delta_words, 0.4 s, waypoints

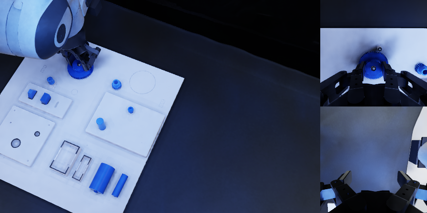R 269 489 39, -1 100 -3, -33 -3 -94, 85. L -192 750 436, 1 100 0, 92 -1 -40, 31. Camera 787, 0 92 39, 100 0 0

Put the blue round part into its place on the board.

L up 2 near 1 open 14
